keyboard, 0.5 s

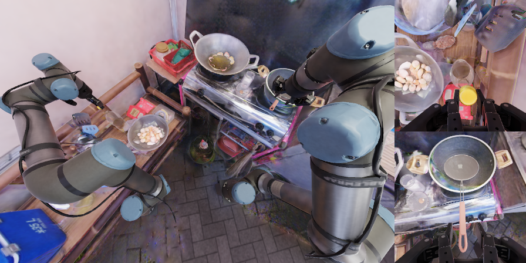R 363 386 314, 29 90 31, 73 0 -68, 45. L -572 679 444, 1 100 0, -88 1 47, 32. Camera 984, 5 92 39, 100 -5 0

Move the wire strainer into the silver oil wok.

R> d17 f54 w23 x1 L> x32
